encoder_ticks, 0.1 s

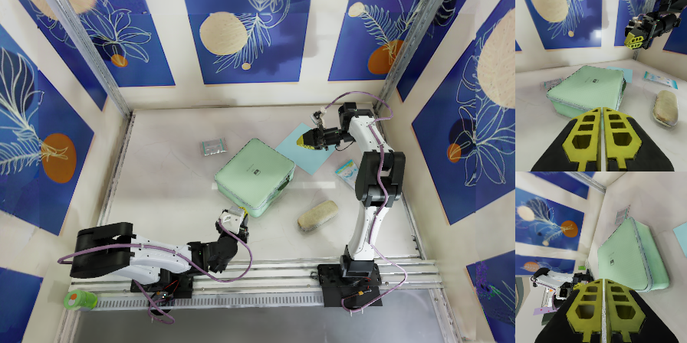R joints -2 118 98 -67 -69 -15, 410 -166 193, 6 94 -35, 30 -35 -89, 0. L joints -82 77 18 40 -59 -18, 183 35 148, 91 -37 -18, -37 -93 4, 0. Camera -154 -23 971, 50 1 -86, -3 -100 -2
2026,3386,3165,1285,1258,1874,0,1111,2926,2257,2503,1374,1847,0

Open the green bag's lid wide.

2050,3218,2952,1589,1272,1786,0,1105,2932,2246,2498,1346,1845,0
